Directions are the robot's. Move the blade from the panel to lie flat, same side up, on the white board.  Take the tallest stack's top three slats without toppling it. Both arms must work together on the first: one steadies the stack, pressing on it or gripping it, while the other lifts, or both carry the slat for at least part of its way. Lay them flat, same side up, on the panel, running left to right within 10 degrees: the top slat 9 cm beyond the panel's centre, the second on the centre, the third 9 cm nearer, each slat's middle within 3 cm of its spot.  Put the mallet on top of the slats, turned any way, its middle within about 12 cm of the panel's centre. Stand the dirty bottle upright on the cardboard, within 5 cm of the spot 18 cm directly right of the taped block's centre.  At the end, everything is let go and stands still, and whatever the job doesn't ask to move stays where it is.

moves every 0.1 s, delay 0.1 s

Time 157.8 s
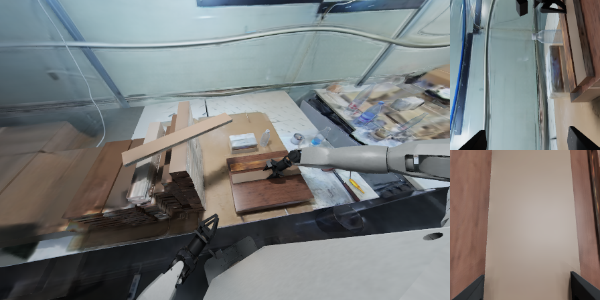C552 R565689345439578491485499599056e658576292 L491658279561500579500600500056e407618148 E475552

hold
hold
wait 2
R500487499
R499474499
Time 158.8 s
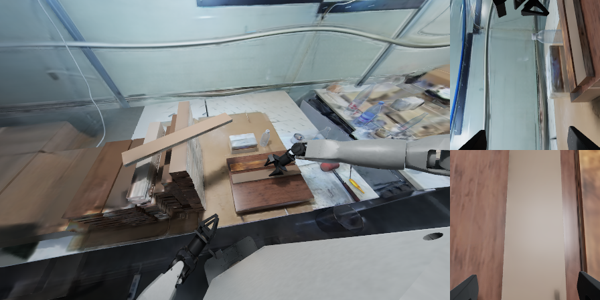C552 R564670345439578488482501598072e662568290 L491658279561500579500600500056e407618148 E475552

R476428526502490502513
R471429520501490502500
R466429513501491501500
R463429507501493501500
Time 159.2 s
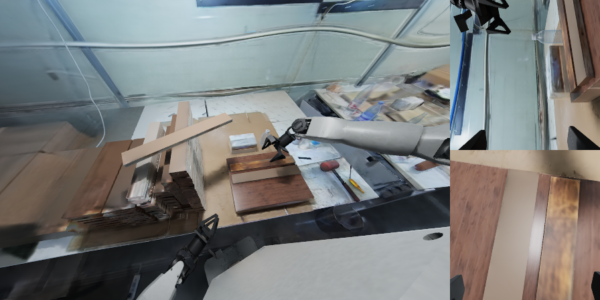C552 R556642354440577480470501595088e661564292 L491658279561500579500600500056e407618148 E475552

R461430501501494501500
R461430498501495501500
R461429498500496501500
R461429497500495501500e479508522
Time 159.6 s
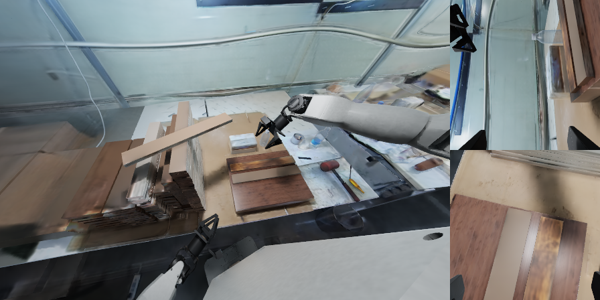C552 R543616355442578476463501593088e657564298 L491658279561500579500600500056e407618148 E475552

R459430498501495501500e474511527
R456436494500495501500
R447451489499495500500
R438451491501495501500
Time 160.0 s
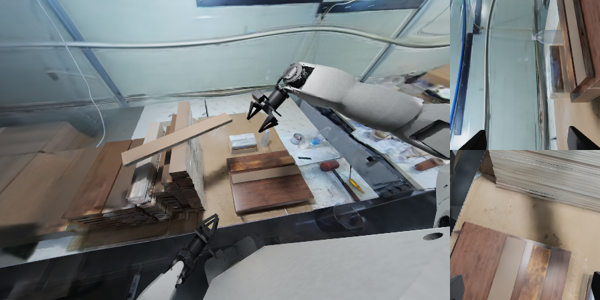C552 R528590354443577473458501591088e647567308 L491658279561500579500600500056e407618148 E475552

R429459491501495502500
R423470489501495501500
R416484487500496501500e428510540
R409492484500495500500e421510537
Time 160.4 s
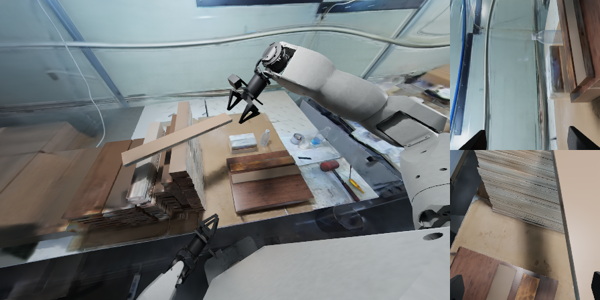C552 R506577352443577471454499589088e629569322 L491658279561500579500600500056e407618148 E475552

R403496482500495500500e414509535
R396498481500496500500e407507532
R393495480501496501500e403503528
R391495479501495501500e400500524
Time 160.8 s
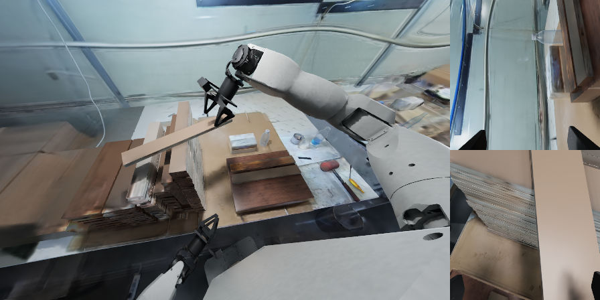C552 R482578348444577468451501587088e609573331 L491658279561500579500600500056e407618148 E475552

R409502481501496500500e417500517
R427509484501497500500e434501511
R451507487e456500506
R476503492e478499502
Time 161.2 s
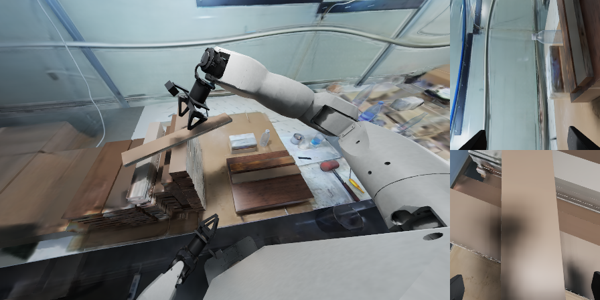C552 R461579345445576467449500586088e590574336 L491658279561500579500600500056e407618148 E475552

R496498499
R502496505
R502497504
R501498502
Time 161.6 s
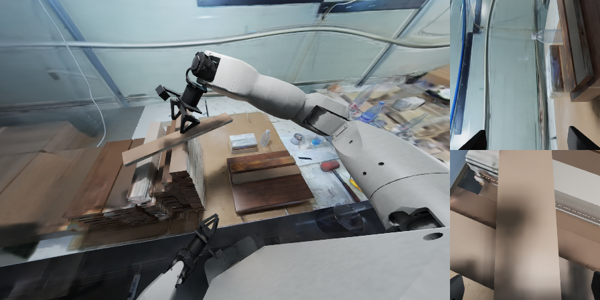C552 R454581342445577467447500585088e584574336 L491658279561500579500600500056e407618148 E475552

R501498501
R500498501
R500498501
hold
hold
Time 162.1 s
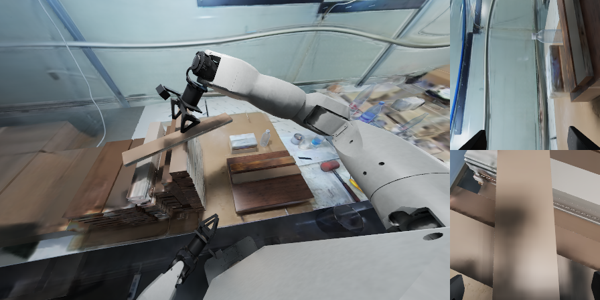C552 R455581343445577467448500585088e584574336 L491658279561500579500600500056e407618148 E475552

hold
R500505499499499500500
R500511498
R499518497
R500522495499499499500
R500524496e504504498
R500521496
